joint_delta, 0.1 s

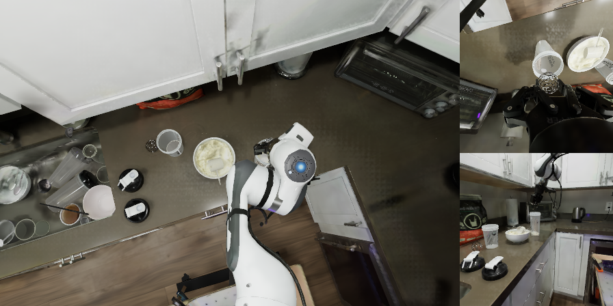R joints -23 7 -7 -113 12 141 -25, 594 -316 234, 36 -8 -93, 19 98 -1, 51. Camera 419 -116 1151, 20 -6 -98, -29 -96 0

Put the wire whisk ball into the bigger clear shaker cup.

R498478502470516510481460
